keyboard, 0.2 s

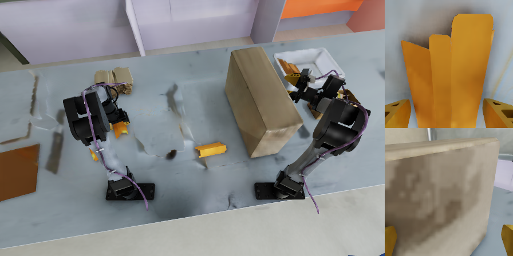R 388 673 602, -83 5 56, 56 3 83, 92. L -378 860 512, 1 100 -2, 93 0 38, 61. Camera 879, -1 87 50, 100 1 0

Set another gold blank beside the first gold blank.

L> r3 x1
